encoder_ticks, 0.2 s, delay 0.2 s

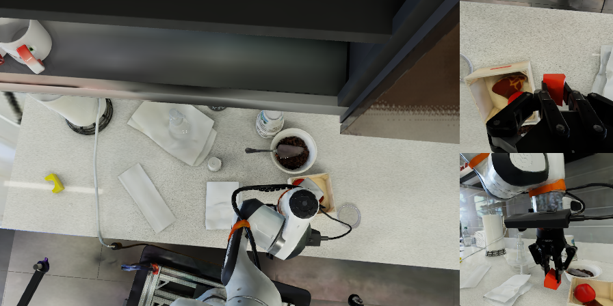R joints -5 -21 -15 -158 -6 138 -28, 361 -119 114, 2 0 -100, -24 97 0, 27. Camera 232 20 1462, 19 5 -98, 27 -96 0
1993,1804,1881,254,1979,3616,1726,27

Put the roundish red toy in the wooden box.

1994,1912,1829,353,1997,3612,1631,0
